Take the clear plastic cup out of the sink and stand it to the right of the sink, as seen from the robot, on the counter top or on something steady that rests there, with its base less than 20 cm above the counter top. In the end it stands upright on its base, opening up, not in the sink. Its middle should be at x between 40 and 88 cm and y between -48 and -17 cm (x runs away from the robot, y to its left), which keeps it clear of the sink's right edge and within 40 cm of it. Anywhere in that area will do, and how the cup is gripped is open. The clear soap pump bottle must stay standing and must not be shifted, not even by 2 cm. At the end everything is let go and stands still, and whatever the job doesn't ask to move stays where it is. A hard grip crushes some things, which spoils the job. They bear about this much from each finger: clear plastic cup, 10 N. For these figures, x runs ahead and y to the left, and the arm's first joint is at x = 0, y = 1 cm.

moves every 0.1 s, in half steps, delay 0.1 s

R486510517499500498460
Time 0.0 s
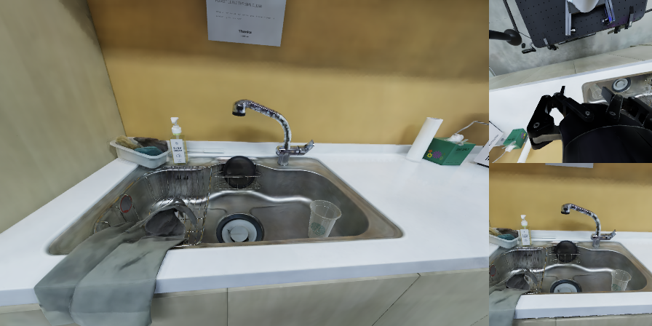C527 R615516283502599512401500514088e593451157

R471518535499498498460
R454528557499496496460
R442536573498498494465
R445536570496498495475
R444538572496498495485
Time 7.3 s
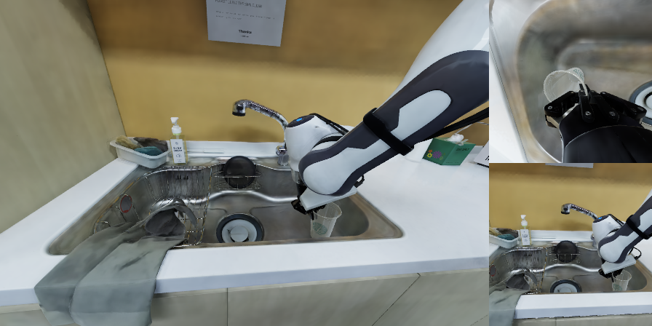C527 R566601351534594504407535488008e582464265

R501498496
R501498496
R501498496
R501498496
R501498496
R505496496501500489500
R508496498504500476500
R512496497503500466500
R512496499503502460500
R501494504502502464500
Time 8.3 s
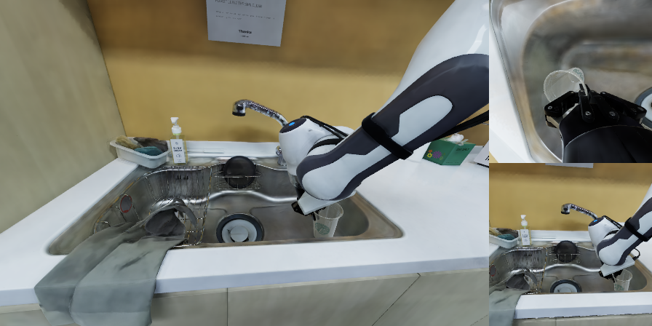C527 R567601349543590506411544489008e579464265

R495494510503502468500
R485484513502502479500
R479472512500502485500
R485446513498502494500
R493424510498502501500
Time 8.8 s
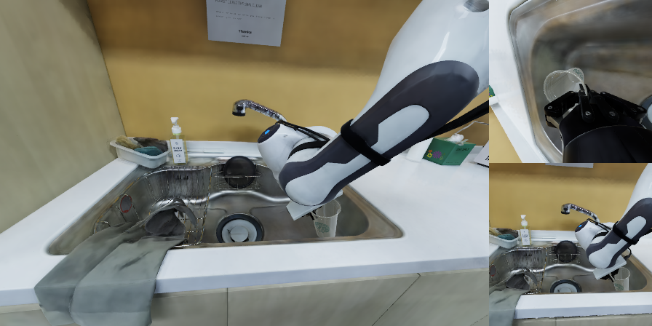C527 R564598349556583509418556489008e573465264

R499392504495504510500
R501366496492502515500
R503346489488502518500
R505340482488500518500
R505348476489498513500
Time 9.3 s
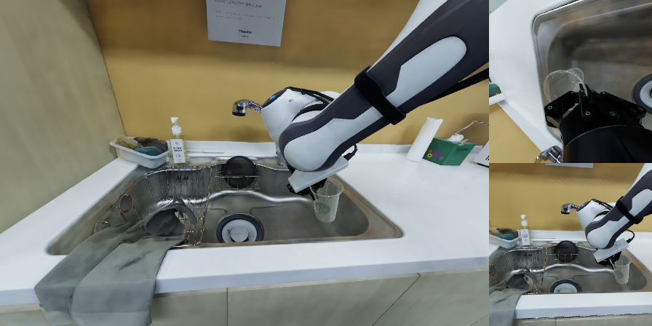C527 R563578353551586509415552492008e576458257

R504358472490498509500
R502382470489498505500
R500400473488498503500
R500438477488498503500
R497468482488498503500
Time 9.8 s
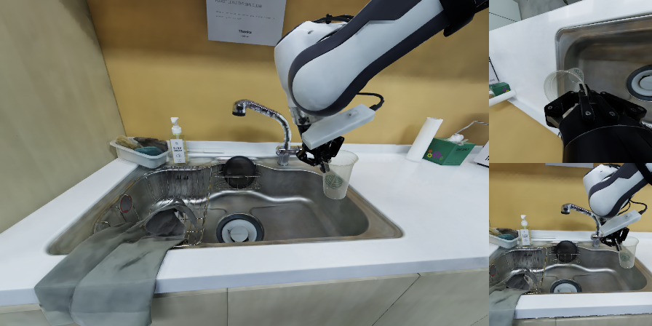C527 R564555352548587509413549492008e580449247

R496490487488498503500
R497500488488498503500
R497502488488498503500
R497502488488498503500
R496500493492500502500
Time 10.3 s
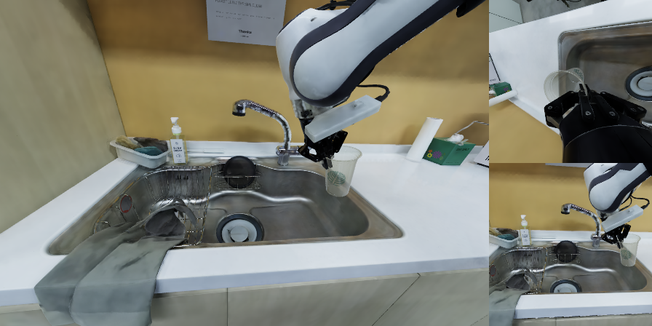C527 R564551351548587509413549491008e580447245

R496498499
R497498503
R497498505
R499502504
R499504504
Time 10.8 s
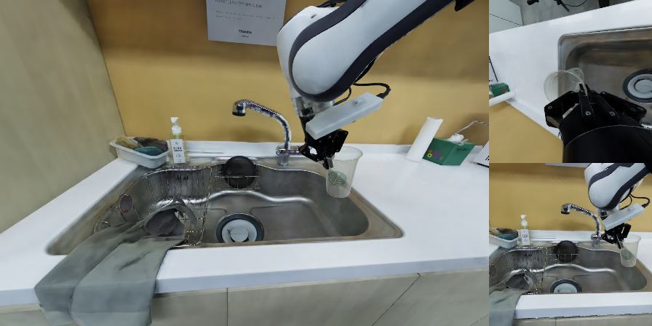C527 R564550350547588506413547489008e581447245

R499504502
hold
hold
hold
hold
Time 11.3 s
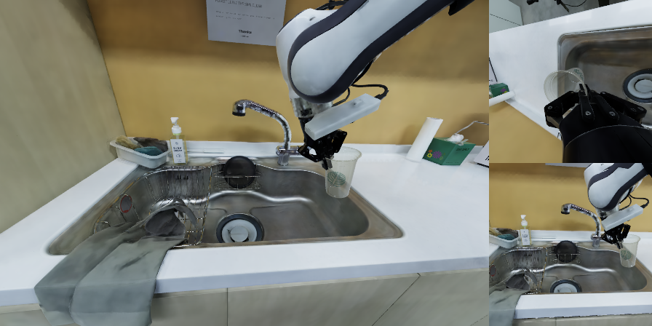C527 R564551350547588505413547489008e581448245

hold
R508486500
R516474499
R538460502
R556450500
R577446499
R590448495
R581460491
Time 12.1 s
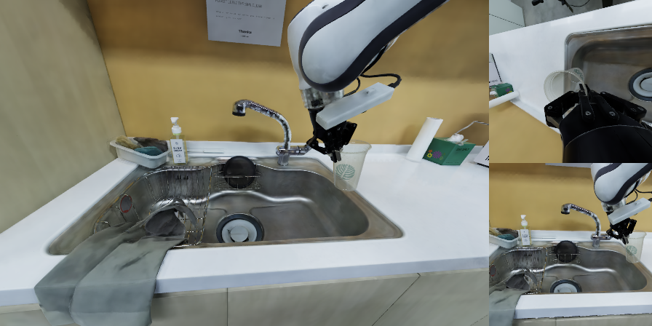C527 R571545352547588505413548490008e583446244

R583470486
R585478484
R591482484
R566488485501496504500
R569492488503494503500
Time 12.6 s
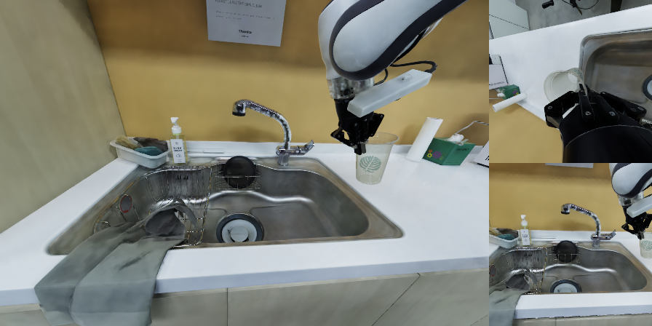C527 R588539353548587503413548491008e587444241

R572496490504494505500
R585496492503494503500
R566498491505496503500
R569500493506496505500
R571502492504494505500
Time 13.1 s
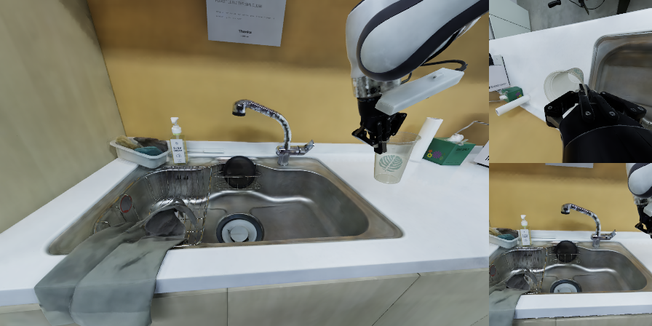C527 R601538353548588503413548490008e590443239

R583504493504494507500
R564504492504496507500
R566508491505496509500
R567512493505496509500
R571516492503494512500
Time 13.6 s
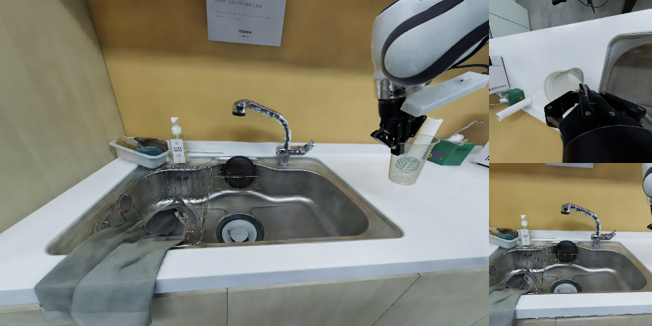C527 R616540354546589503412546490008e593443239

R575524493503496512500
R571530494503496512500
R555530497505496509500
R537538500504496507500
R521542500504496505500
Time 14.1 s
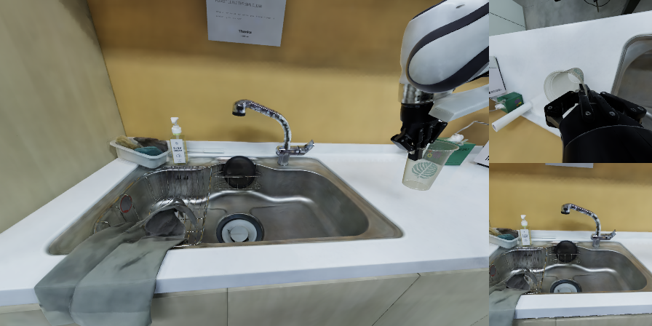C527 R629543354541591502409541490008e596443239

R513542501504496505500
R507540502504496507500
R504534501505496509500
R502528501505496509500
R502526499503496510500
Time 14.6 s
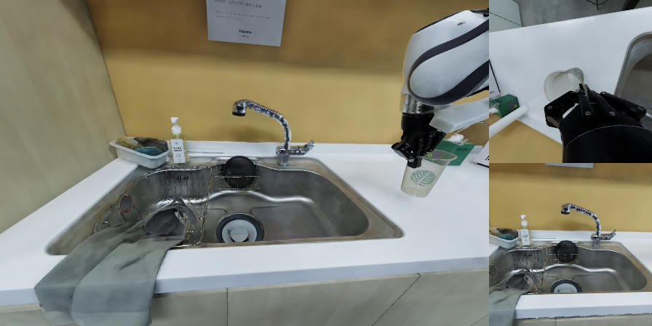C527 R632549354538592502408538490008e598444241

R500524500503496510500
R500526500503496510500
R501522502505496509500
R502516501504496507500
R502510499506496505500
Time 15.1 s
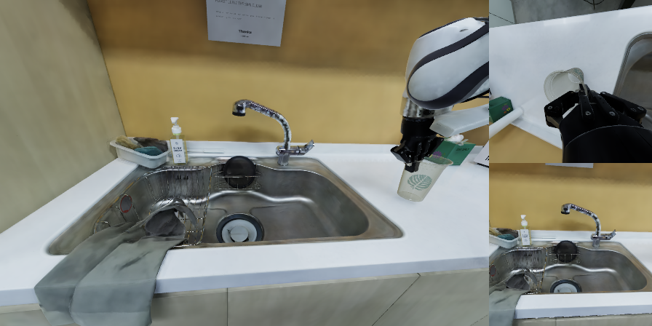C527 R631553354534594502406533489008e598445243

R502506499505496503500
R500506500505498503500
R500506500
R501504498
R503502495
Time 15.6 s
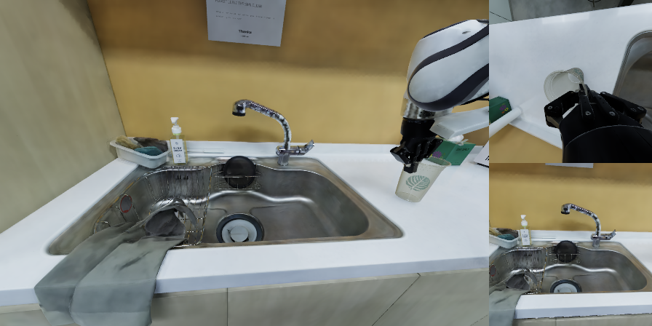C527 R631554354532595503406532489008e598445243

R501498496
R499496496
R499494496
R499494496
R499496496
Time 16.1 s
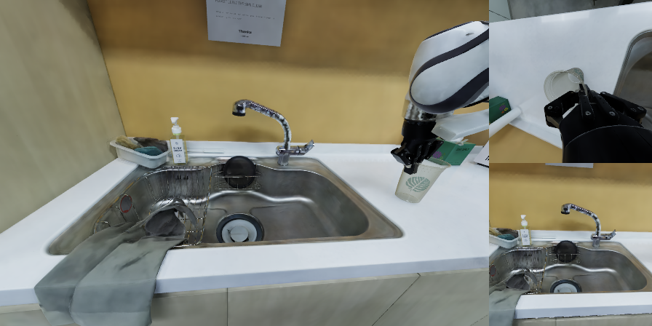C527 R632554354532595504406532489008e599445242

R499498496
hold
hold
hold
R499500502499498498533
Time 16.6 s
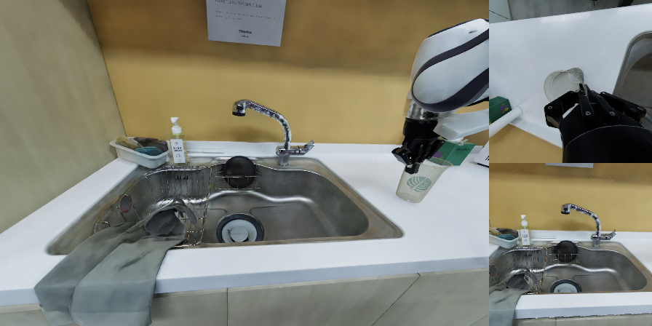C527 R632554353532595504406532489008e599444242

R497500503499498498533
R492482502499500498530
R488466501499500498520
R483440499499500498511
R478418496
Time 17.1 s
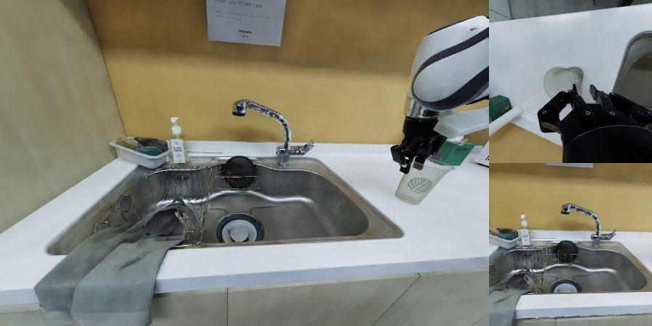C527 R631552354532595505406532488040e598444240

R478396496497500497540
R479380498498500499540
R485386498498502499540
R489396499496502499536
R494434500496502499527
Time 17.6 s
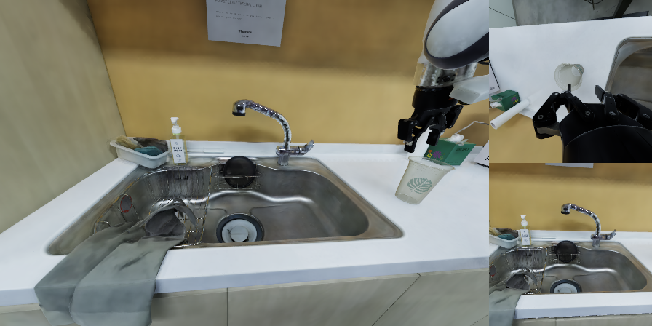C527 R628533353533594506406533488067e597441234

R496468501496502499517
R497492503494502500508
R497502503494502500500
R497502505
R497500505
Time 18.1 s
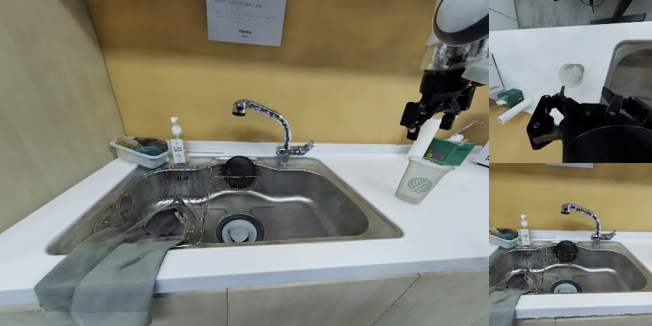C527 R628527352532594506406533488089e597440231

R498500509
R498500509
R500502508
R502502506
hold
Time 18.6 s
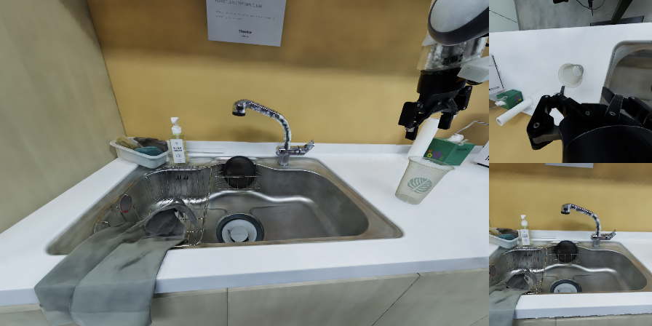C527 R627527353533594504406533488089e597440233

hold
hold
hold
hold
hold
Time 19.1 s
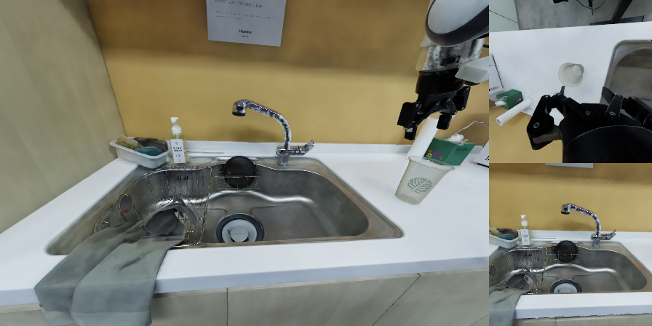C527 R627527354533594504406533488089e597441234

hold
hold
hold
hold
hold
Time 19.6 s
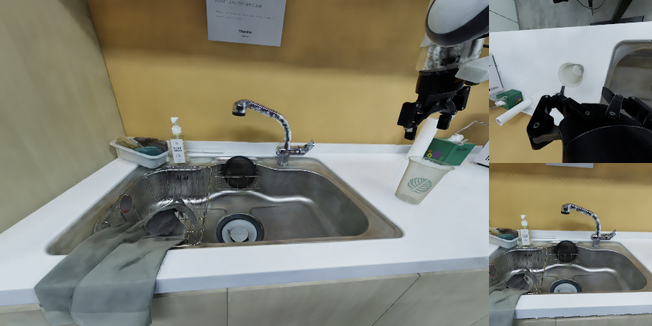C527 R627527354533594504406533488089e597441234

hold
hold
hold
hold
hold
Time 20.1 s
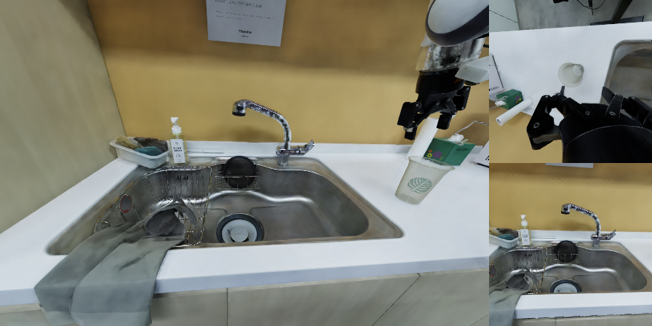C527 R627527354533594504406533488089e597441234

done
